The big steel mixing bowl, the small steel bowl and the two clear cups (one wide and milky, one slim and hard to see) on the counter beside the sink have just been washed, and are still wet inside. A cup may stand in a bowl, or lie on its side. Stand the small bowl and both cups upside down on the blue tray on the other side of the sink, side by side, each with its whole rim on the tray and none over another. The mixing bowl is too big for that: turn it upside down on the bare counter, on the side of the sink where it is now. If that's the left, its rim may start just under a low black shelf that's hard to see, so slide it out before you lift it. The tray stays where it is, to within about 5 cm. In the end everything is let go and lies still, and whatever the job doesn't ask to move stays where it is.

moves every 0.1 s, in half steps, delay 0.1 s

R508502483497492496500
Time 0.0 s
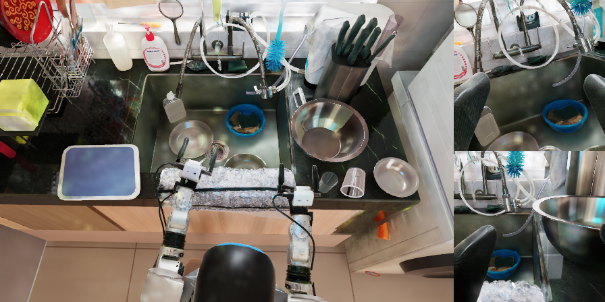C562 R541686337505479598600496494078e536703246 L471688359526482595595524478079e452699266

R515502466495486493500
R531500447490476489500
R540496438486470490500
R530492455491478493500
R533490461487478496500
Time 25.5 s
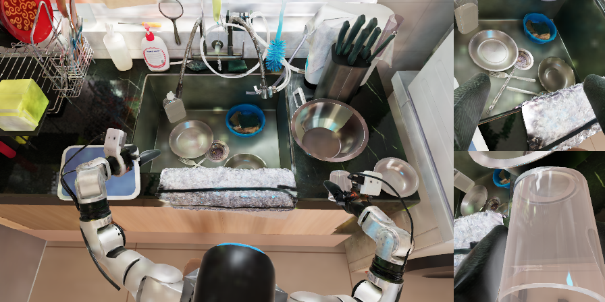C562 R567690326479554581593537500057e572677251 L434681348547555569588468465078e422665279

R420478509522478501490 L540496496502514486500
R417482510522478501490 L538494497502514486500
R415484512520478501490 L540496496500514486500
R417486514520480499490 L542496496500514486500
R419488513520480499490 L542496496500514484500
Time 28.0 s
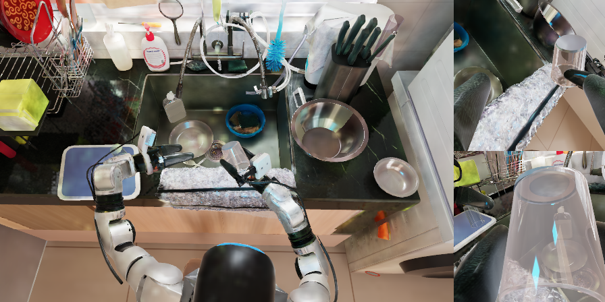C562 R492678344432497573572515568057e545692271 L464675344586527544551440438078e426668283

R457496508510492503490 L523494495500508488500
R457494508510492503490 L522496495499508490500
R464496505510494503490 L521494493499508492500
R470496504508496501490 L518494496499506492500
R474496502506496501490 L518496496499506492500
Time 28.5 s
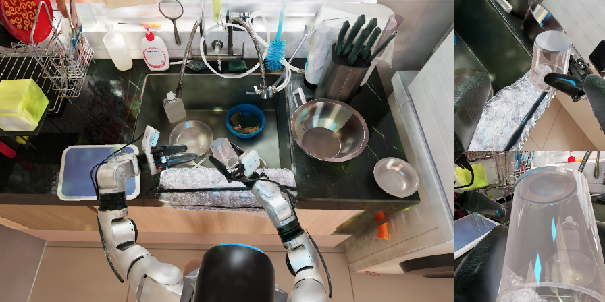C562 R485678346429491570569511572057e539691274 L467674343589523540545438436078e427669284

R476494501504496501490 L518496496499506492500
R476494501504496501490 L516494496499506494500
R476494499506496503490 L516494496499506494500
R476496499506494503490 L516496496499504494500
R482494499504496501490 L512496496499504494500
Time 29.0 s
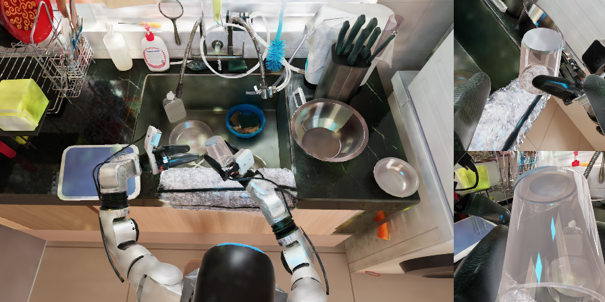C562 R481678347428488568568509573057e536690276 L468674343590521538542437435078e428669284

R488494498 L510496497499504494500
R491494495 L508496497
R491494495 L508496499
R491494495 L506496499
R493494495 L504498499
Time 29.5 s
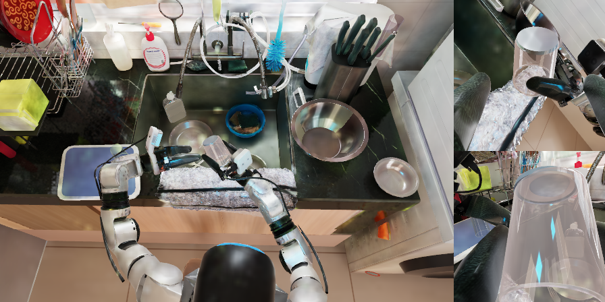C562 R480678347427488568567509574057e535690276 L469673342591519537540436435078e428670284

R495496497
R498498498
hold
hold
L522500511506500499500
L539500521510502499500
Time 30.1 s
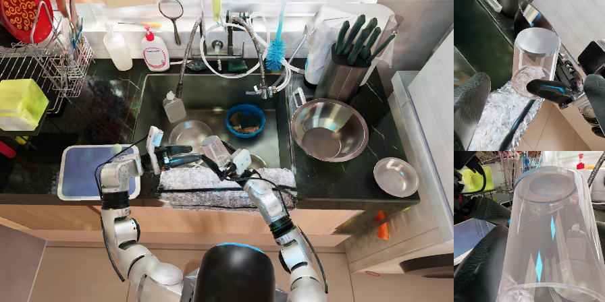C562 R479677347427488567567509574057e535690276 L470673342591519537540435435078e428670285

L537500519508502499500
L529504516
L526510515
L528508514
L520506511
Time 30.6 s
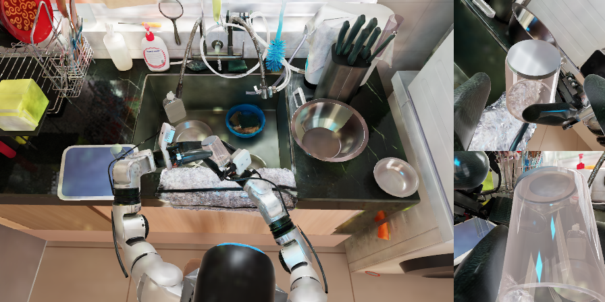C562 R479677347427488567566509574057e535690276 L478673346592515536537437432078e433672288

L516506510
L513508508
L515506508
L513506508
L515504508
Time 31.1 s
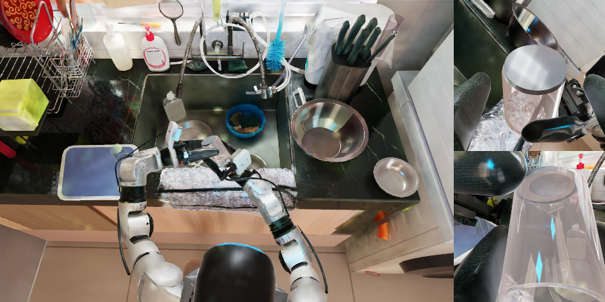C562 R479677347427488567567509574057e535690276 L482674347592516536537437432078e435673289

L515504508
L509504507
L503504506
L501502504
hold
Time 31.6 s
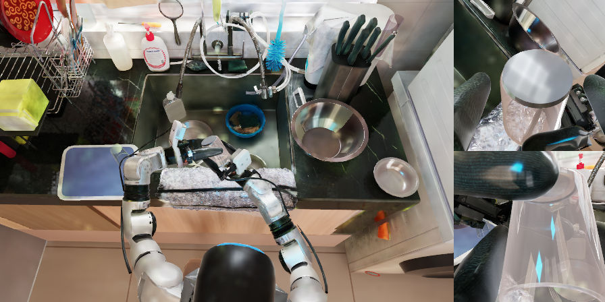C562 R479677347427488567567509574057e535690276 L484675348592516536538437432078e437673290

hold
L500500500503500504460
L500502500502500502460
L500500500502500502460
L502498498500500500460
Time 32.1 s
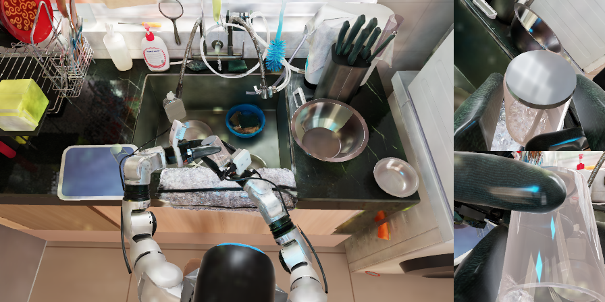C562 R479677347427487567566509574057e535690276 L484675349591517537539438432053e437673290

L502500498500500500460
L502500498500500500460
hold
hold
hold
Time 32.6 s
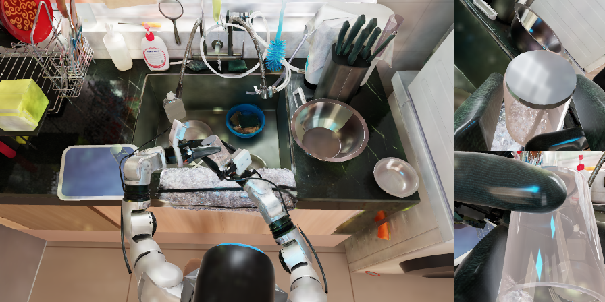C562 R479677347427487567566508574057e535690276 L484675349591517537540439432053e437673290

hold
R500500500500500500522
R500500500500500500522
R500498500500500500519
L496498503
L496498503
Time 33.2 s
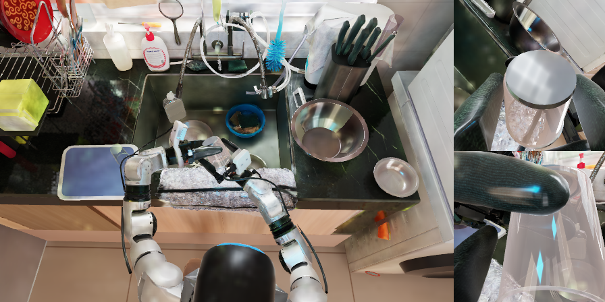C562 R479678347427488567566509574077e536690276 L485675348592517536539438432053e437673290

L496498503
L496498503
R520502487502502498500 L496500503
R543506474503504495500
R565510471502510486500 L491494505
R571508474501512482500 L483490510
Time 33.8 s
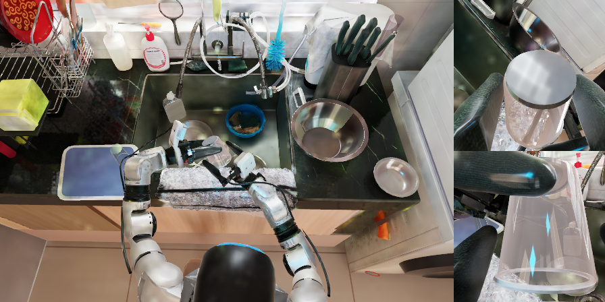C562 R484679344428490568568506573077e539691273 L484675348592516537538438432053e436673290

R570504478501514480500 L481488511501498504490
R579508487501518478500 L465492509503494506490
R583510490500520472500 L448494507507492509490
R564504493501516478500 L454496506507492507490
R566506497499516478500 L450506503507490509490
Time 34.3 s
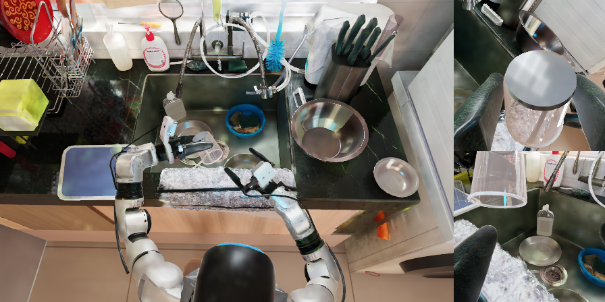C562 R500681340434502575575490565077e552691267 L477671350590518540543442431053e434669290

R574510498498518474500 L443512498507488509490
R569510501499516478500 L451506499507490509490
R567508501497516476500 L453502498511490509490
R577508503496518472500 L445508496512490511490
R567508503497518476500 L451508497509490509490
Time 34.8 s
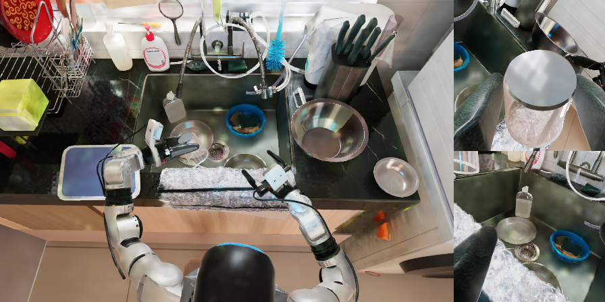C562 R513682339443514581578476558077e559687263 L466674350585522548551448432053e429669286

R567506503497516476500 L453506496512490511490
R577510501496518472500 L447510495512488511490
R571510502496516474500 L451508495510490511490
R571508500496516474500 L451506495510490511490
R581510499496518470500 L445508494510488513490
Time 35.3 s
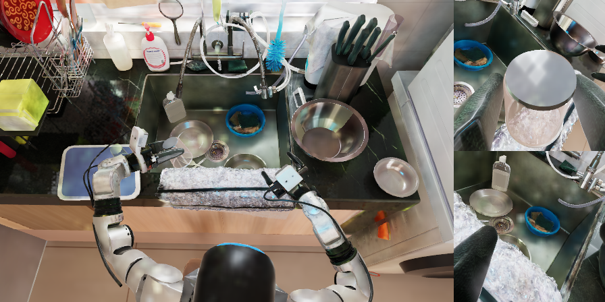C562 R526684339456526586577462552077e567681260 L455676348580524555560457433053e424670279

R575506500496518474500 L451510495508488511490
R574506498496518474500 L449506495510488511490
R584508494496520470500 L443508494510488513490
R578506495498518472500 L449508495508490511490
R576506494498518472500 L447506495510488513490
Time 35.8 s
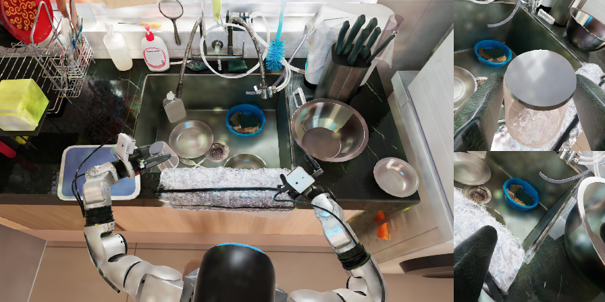C562 R539687338470537588573449546077e571676257 L445679347573527562568465435053e422670275

R583506490496518470500 L438512492508484513490
R578504491496518474500 L444510492508486513490
R579502489496518472500e509486479 L447504493508488513490
R585504486498520468500e509484477 L438508490508486515490
R579500489498520472500 L444510492506486513490
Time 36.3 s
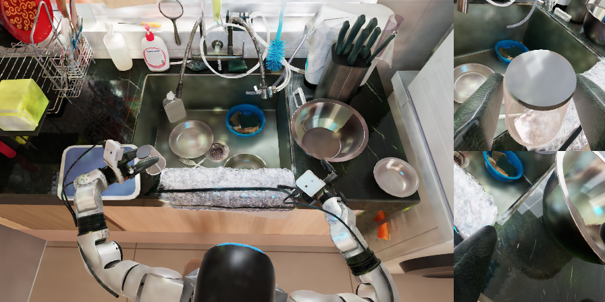C562 R552689335485545588566438542077e573672252 L435681345566530569575474439053e420670270

R581498485498520470500 L442510492506486513490
R586500482498522468500 L436508491506484515490
R580498483498520472500 L442510490504486514490
R578498481498520472500 L442510488506486513490
R586498476496522468500 L436512487506484515490
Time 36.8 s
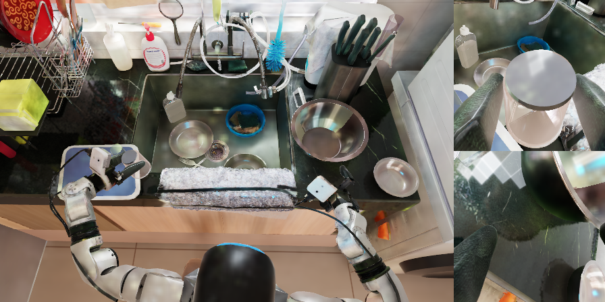C562 R566692330505550587556427539077e575667248 L423684343556532576582484446053e418670266

R576496479498518470500 L444512490504486514490
R576494477496518470500 L444516490504486514490
R583498474494522469500 L440522488502486516490
R576494477496520470500 L446522487502486514490
R576498477494520473500 L456532488499488510490
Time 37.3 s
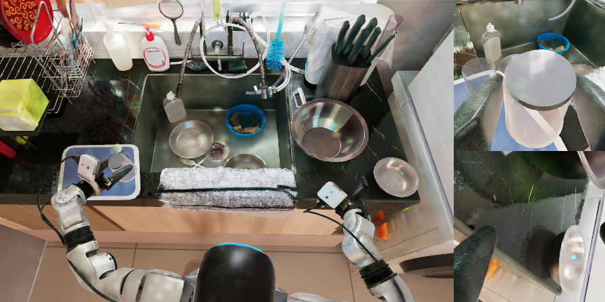C562 R578693325523552583546420538077e576663245 L413686341547534581588493452053e418671264

R577500475490520473500 L462538489501490508490
R579498475490520471500 L464542491499492508490
R558498480493514479500 L475530491499494506490
R550494483496512482500 L485524494497496505490
R550494485496512484500 L493524493
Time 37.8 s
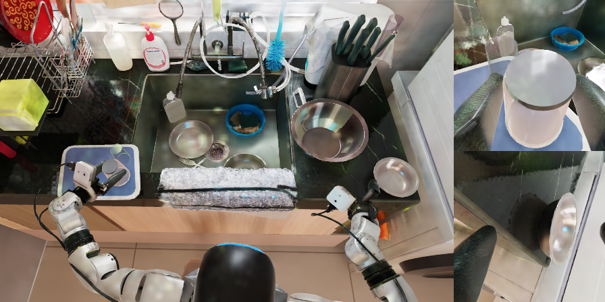C562 R588695321536553577538417540077e577661244 L407691340542534584590498456053e418672264

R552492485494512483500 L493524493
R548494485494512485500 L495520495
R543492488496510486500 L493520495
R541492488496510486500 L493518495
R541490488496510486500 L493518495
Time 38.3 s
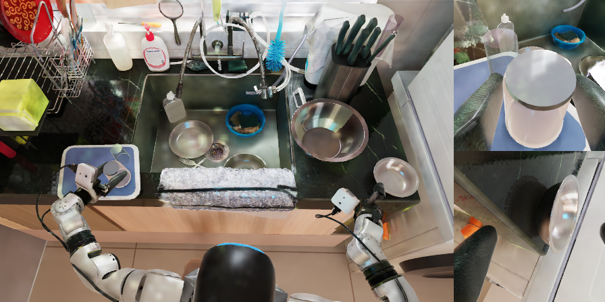C562 R592697319542554573535416542077e577660244 L407694340541535584590498457053e419673264

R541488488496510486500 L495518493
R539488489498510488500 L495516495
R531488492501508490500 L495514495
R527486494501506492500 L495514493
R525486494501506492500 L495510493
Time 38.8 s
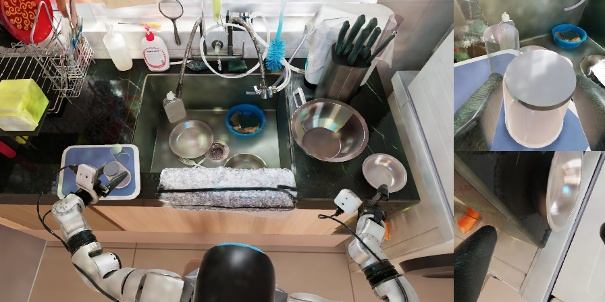C562 R595697318546554570533416543077e577660244 L407695340541535584590498457053e419674265

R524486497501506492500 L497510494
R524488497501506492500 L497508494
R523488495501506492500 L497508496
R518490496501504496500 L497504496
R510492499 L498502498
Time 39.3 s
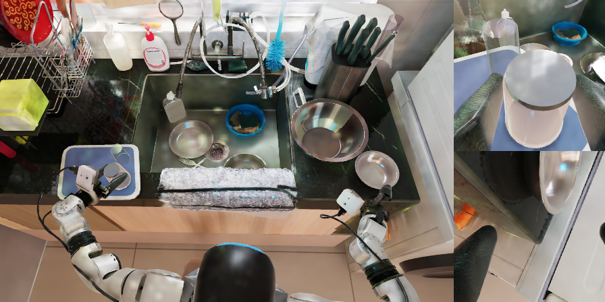C562 R597696317549553569531415543077e577659244 L407696339541536584590498457053e419674264

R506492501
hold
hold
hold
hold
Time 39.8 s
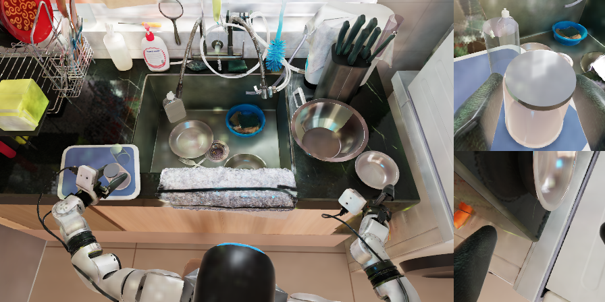C562 R598695318549552569531415542077e577659244 L407696339541536584590498457053e419674264

hold
R500508512500498500462 L500500500500500500525
R499516522500496500462 L500500500500500500525
R498524531498494500475 L500500500500500500521
R498530527496492501494
R498528527496492499500 L494494489
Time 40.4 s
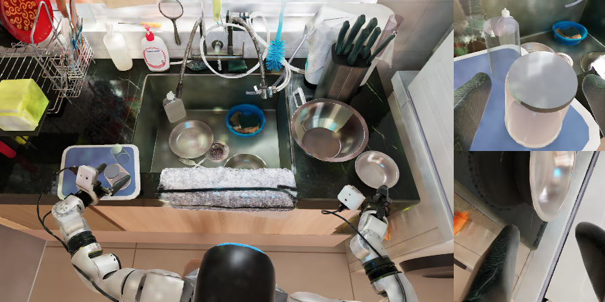C562 R598697322548551571530414541041e576662246 L407696339541536584590498457076e419674264

R496526527498492498500 L489488477
R494524527498492498500 L485474468
R493522521498492498500 L486464470
R494518517498494498500 L488464471506502499500
R493512511 L494472485506502499500
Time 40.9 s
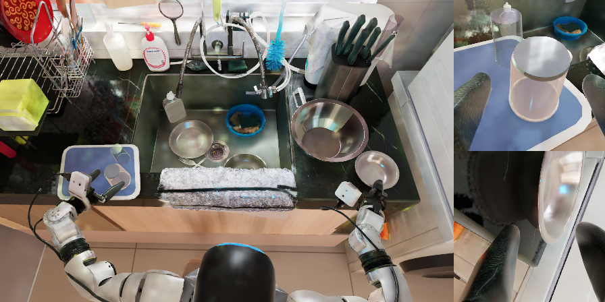C562 R598701327545551573527414543041e575666250 L403695333540538583591498458076e417672260

R493508511 L494476487
R495508511 L494478487
R493508511498496502500 L492478485
R495508509 L494478489
R493508509 L494480489
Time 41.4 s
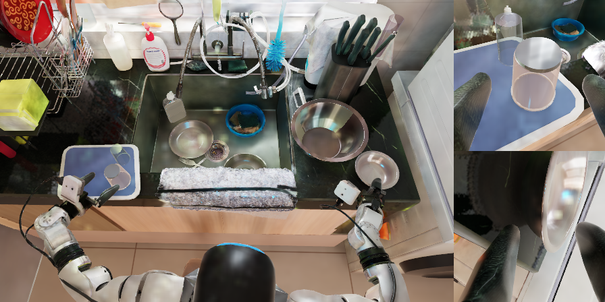C562 R599702329545551573527414544041e575667252 L402692329540537584590498457076e416671257

R493506509500496500500 L494482489
R491508509 L494480489
R493504509 L497482492
R493504507 L499486496
R495500505 L500490500
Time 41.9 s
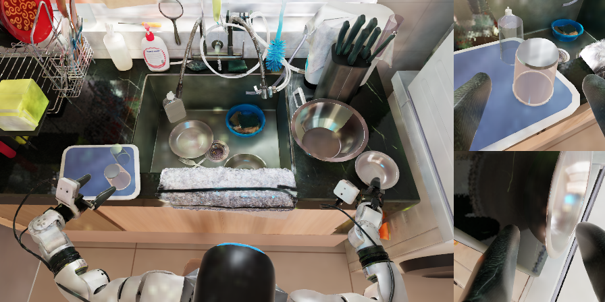C562 R599703330544552574526414544041e575668253 L400689327540537584590498457076e416670255

R493502505 L500492500
R493502505 L500494500
R493502505 L498494500
R494500503
R496500503
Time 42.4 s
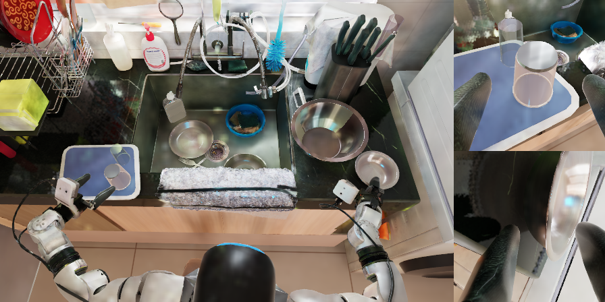C562 R598704330543552574526414544041e575668253 L400688327541536584590499457076e416670255

hold
hold
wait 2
R500500500500500500460 L500500500500500500460
R500500500500500500460 L500500500500500500460
R500500500500500500474 L500500500500500500474
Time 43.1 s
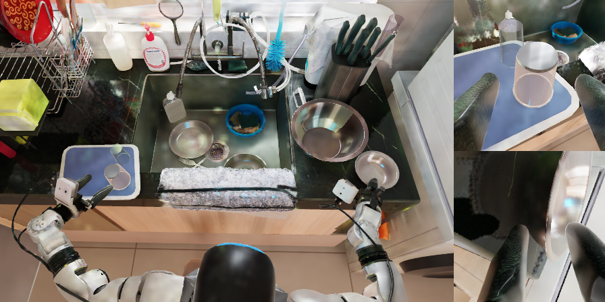C562 R598704330543552574526414544018e575668253 L400688327540536584590498457054e416670255

R500500500500500500492 L500500500500500500493
R500500500500500500492
R500498500500500500492
hold
R509484493
R522468483
R524442485510496497492
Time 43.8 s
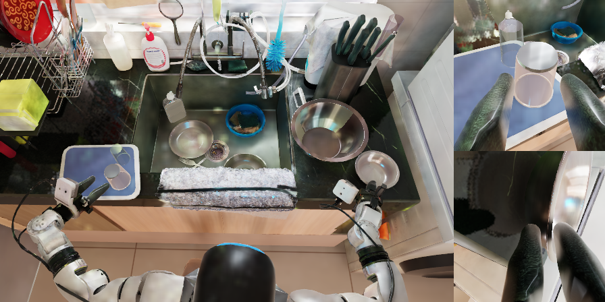C562 R599702330543552574525414545009e575667252 L400688327540536584590498457037e416670255

R517424492515494494492
R508422501519492493492
R490422517525490490492
R476426530531488490492
R474442528527490490492
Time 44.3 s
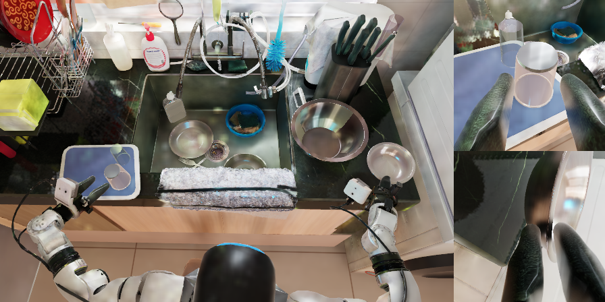C562 R601689329542541581517409537009e576661248 L400688327540536584590498457037e416670255

R466446533528490486492
R455448541530488484492
R459456536526490484492
R452466529522486483492 L509494505502502500500
R443470524520484481492 L517486510502504498500
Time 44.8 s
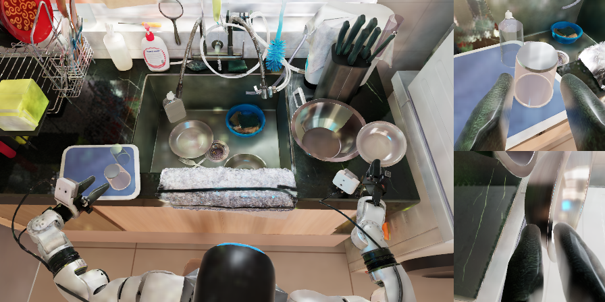C562 R591679337536520591506402519009e576664250 L400688327541536584590498457037e416670255

R439474523518482481492 L522484511502506498500
R432474520517480479492 L530478512503510495500
R428476518515480480492 L537472517506512497500
R428478518515480480492 L539472517504512497500
R426480516515480480492 L541474517504512497500
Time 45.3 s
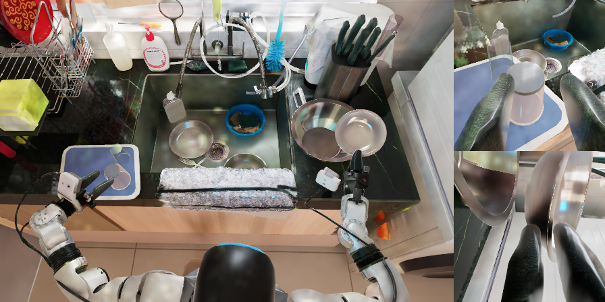C562 R577674342524505597491401507009e575667254 L406683329546532583587498452037e416669256

R423482513515480480492 L543474516503512495500
R423482513515480480492 L543474516503512495500
R421482511515478480492 L543472516503510495500
R419484511515478480492 L542472514503510495500
R417484510515478480492 L542474514503512495500
